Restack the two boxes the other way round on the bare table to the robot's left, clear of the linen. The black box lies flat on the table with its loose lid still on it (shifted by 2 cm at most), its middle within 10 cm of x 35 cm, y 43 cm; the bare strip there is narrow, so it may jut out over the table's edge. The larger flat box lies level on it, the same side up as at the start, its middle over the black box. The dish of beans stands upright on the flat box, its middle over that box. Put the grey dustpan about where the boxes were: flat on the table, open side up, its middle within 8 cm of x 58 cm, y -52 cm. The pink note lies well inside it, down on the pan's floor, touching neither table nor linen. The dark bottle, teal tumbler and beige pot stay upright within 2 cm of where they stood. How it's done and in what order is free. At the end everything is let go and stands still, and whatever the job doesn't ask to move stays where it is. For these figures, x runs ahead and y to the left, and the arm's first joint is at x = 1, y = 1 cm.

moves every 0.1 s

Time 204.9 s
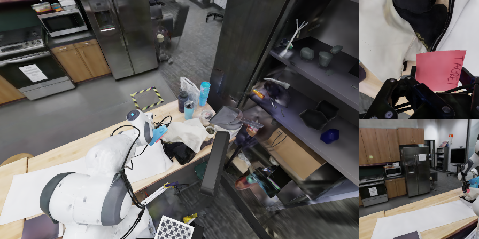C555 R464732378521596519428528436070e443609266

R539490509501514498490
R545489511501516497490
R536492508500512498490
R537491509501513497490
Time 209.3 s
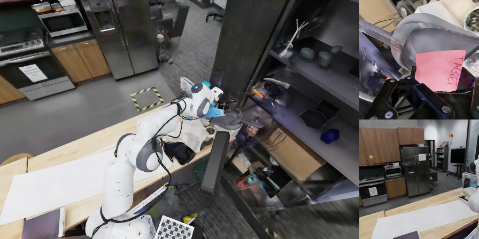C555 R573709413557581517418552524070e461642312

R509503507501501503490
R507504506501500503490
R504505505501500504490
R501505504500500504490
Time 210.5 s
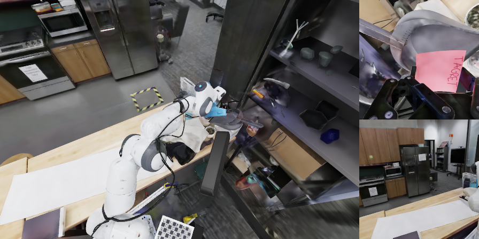C555 R575709415554582517417550525070e464645313

hold
hold
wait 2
R507512502
R516525505
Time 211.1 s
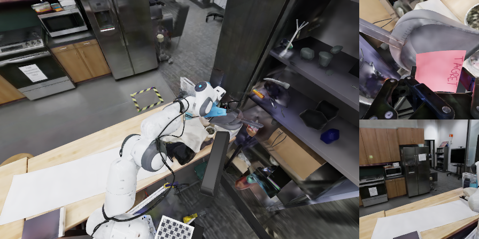C555 R575711415554583517417549525070e465647314

R524535508
R524532509
R525532511
R524529512
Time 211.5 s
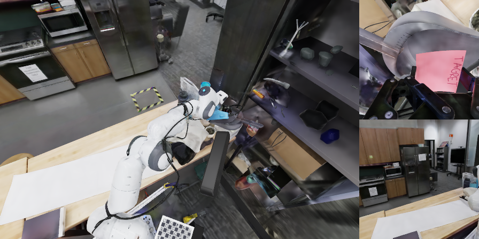C555 R581721416553583516416549525070e470654316

R522525513502499498490
R519521512502499498490
R515517510502499498490
R512514508502499498490
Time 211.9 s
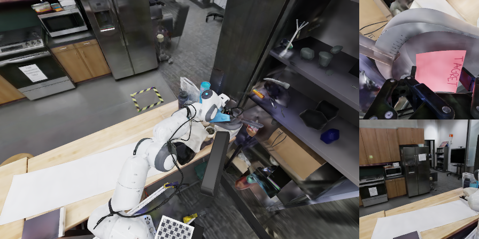C555 R585729417553583516416549525070e474662317

R509511507502499498490
R507507506502499498490
R506505506502499498490
R506505506502499498490
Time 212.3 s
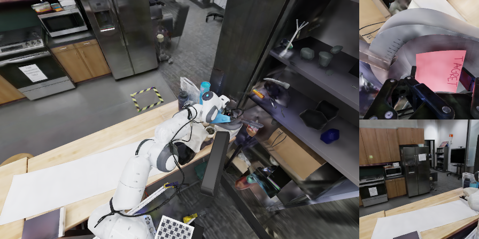C555 R587732417553583516416549525070e476665318

R506505505502499498490
R506507505503499498490
R506506504503499498490
R505504505503499498490
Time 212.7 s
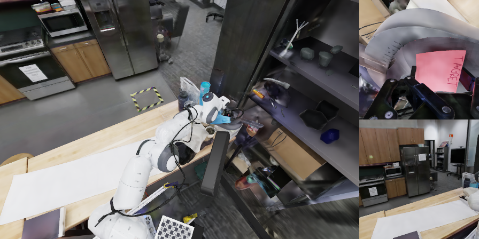C555 R587734417553583516416549525070e476666318

R504501504502499498490
R503501504
R503501504
R503501504
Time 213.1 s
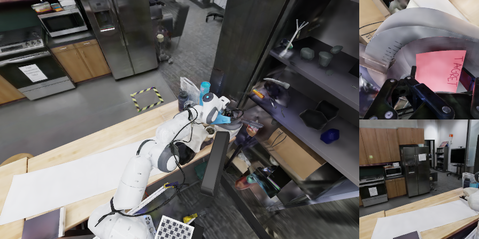C555 R588734418554583517416549525070e476666318

R503501504
R502501502
R501501501
hold
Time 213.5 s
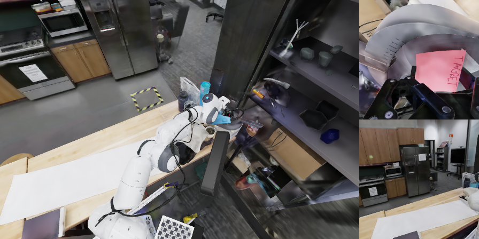C555 R588734419554582518417550525070e477667318

hold
hold
R500501500500500500514
R500501500500500500512
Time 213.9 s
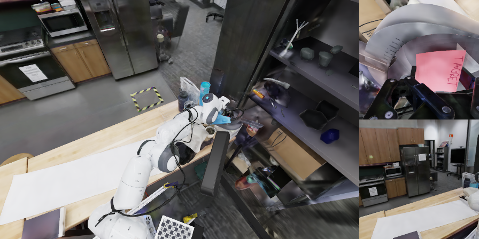C555 R588734419554582518417550525074e477667318

R500501500500500500512
R500499500500500500505
R500496500
R500495500
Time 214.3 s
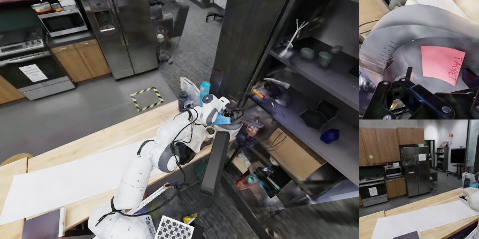C555 R588735419554582518417550525082e477668318

R500495500
R500496499
R499497499
R499499498
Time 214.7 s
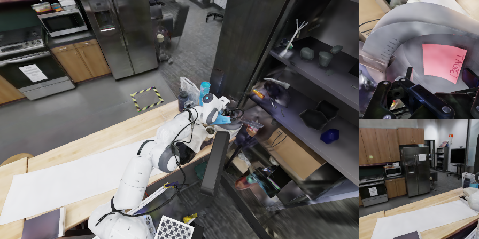C555 R589734419555582519417550525082e477668318

R499499498
R499499498
R499499498
R499499498
R499499498
R499500498
R499500498
R499501498
R499501498
R499501498
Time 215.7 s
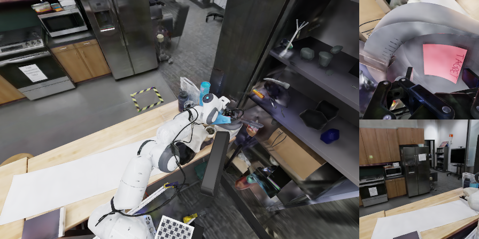C555 R589734419554582518417550525082e477667318

R499501498
hold
hold
R489479497
R479457495
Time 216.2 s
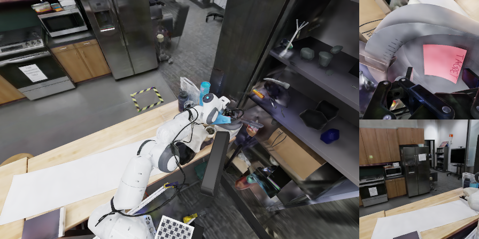C555 R588733419554582518417549525082e476665318

R474444493499497500500
R472439490498495500500
R480451485496490499478
R491465481494486499478
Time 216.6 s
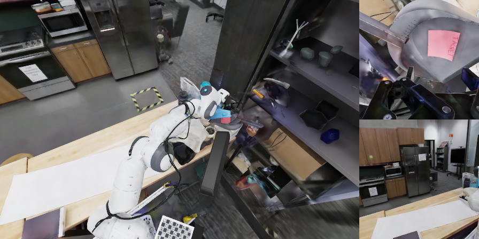C555 R582715418553582521416550520075e471653315

R502479479493482498481
R508487482493479498490
R514491485494477497500
R518491488495475496500
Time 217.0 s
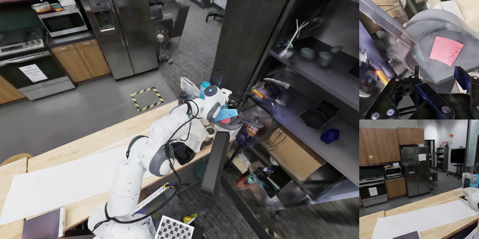C555 R584710412549583525414551498060e472646310

R520491489495474496500
R521491490496474496500
R522490491496474496500
R522490492497474497500
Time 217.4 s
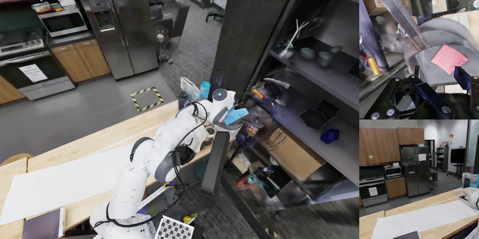C555 R589708408544584531420552472060e478644305

R523490492497474497500
R524490493497474497500
R525490492496474497500
R526490492496475498500
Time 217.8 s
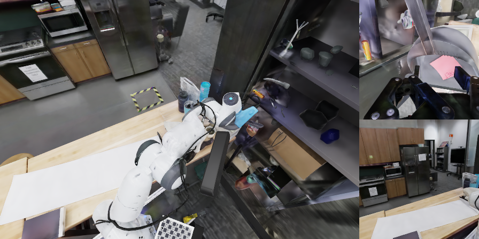C555 R594706404537585537432552448060e484644300

R528491492496475498500
R530493492496476498500
R531500492498482498500
R530506493500489498500
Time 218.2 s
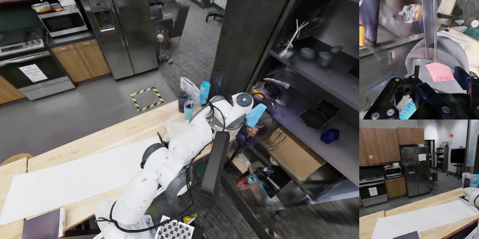C555 R599702399530587539447549431060e489646296

R527510495501494499500
R522511497502497499500
R520509498502498500500
R518507498
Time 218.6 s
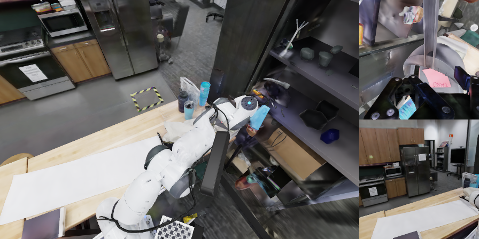C555 R602704397528588539451548428060e492648296

R518506497503499500500
R519506496
R518506497502499500500
R516505499
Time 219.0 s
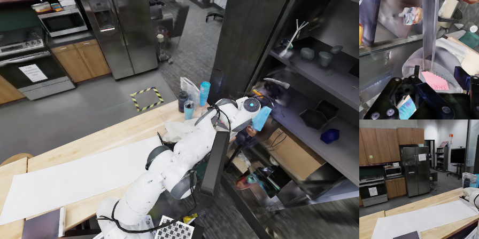C555 R604705395528588539452548427060e493649295

R514505501
R513504502503501500500
R512504502503501500500
R512504502503501500500
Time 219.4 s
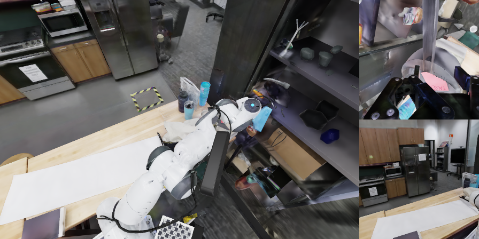C555 R605705395527588540452548427060e494650295

R512503502
R510500503
R506496503
R503495503
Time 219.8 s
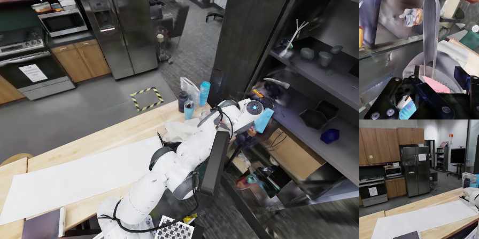C555 R608707395528587541452549428060e495653295

R500495502
R499497501
hold
R498501499
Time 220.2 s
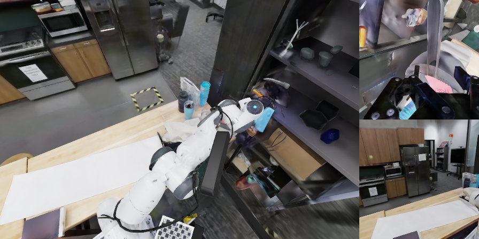C555 R608706396528586542452550428060e495653296

R498502499
R498502499
R498502499
R498501499
R498501499
R498501499
R498501499
R498501499
R499500499
hold
R499499498
R500499498
R503510503
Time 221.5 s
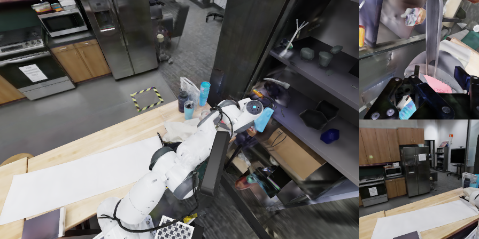C555 R608706396528587542452550428060e496653296

R507518507
R509524511
R511523512
R513520513
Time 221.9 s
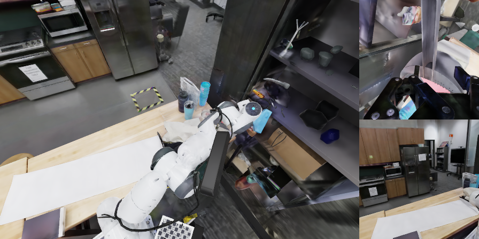C555 R608712397527587541452549427060e497656297

R513516513
R513513512
R512511511
R511509510
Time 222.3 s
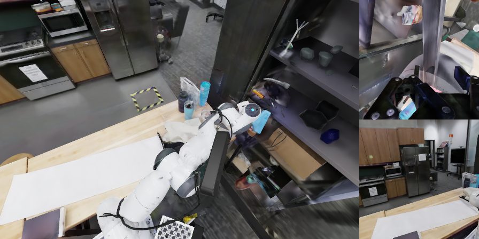C555 R609716399526587541452549427060e498663298

R510508509
R510508509
R510508508e510550507
R509507507
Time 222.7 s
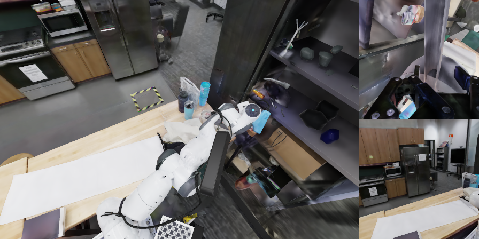C555 R611719400526587541452549427060e500668300

R508505507e508542504
R505503508e507536503
R503501507
R502500507
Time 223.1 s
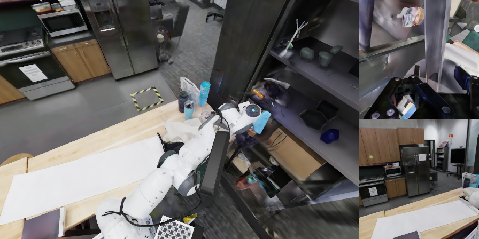C555 R612720401527587541451549428060e500674301

R501500506500499499460e506521499
R502498505501499498460
R504493504502499498460
R505488502502500498460
